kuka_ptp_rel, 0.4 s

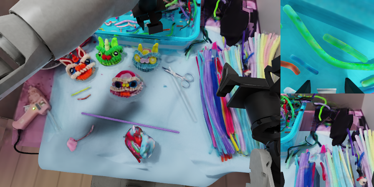R joints 30 -3 -3 125 -4 -26 1, 448 -253 153, 93 -1 -36, -2 -100 -1, 89. L joints 45 7 -52 -50 -59 -38 77, 674 -8 16, -1 -2 -100, -33 95 -2, 35. Camera 253 -38 510, 31 6 -95, 9 -100 -4

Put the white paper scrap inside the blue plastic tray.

L: PTP_REL {A1 0.81, A2 0.05, A3 -2.07, A4 0.58, A5 -1.91, A6 -3.73, A7 -2.06}
L: GRIP(35.7)
